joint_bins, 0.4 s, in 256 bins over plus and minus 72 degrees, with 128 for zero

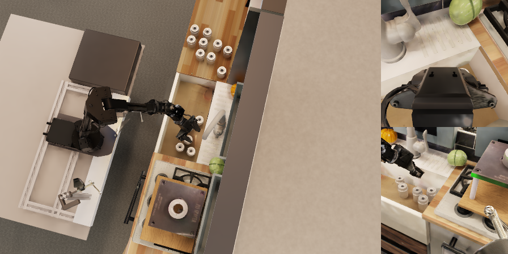R joints 30 23 30 -70 32 112, 347 110 23, 59 -27 -76, -39 -92 3, 40. Camera 399 -114 1241, -5 20 -98, 97 24 0

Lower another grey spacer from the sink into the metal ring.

121 139 127 111 127 149 199
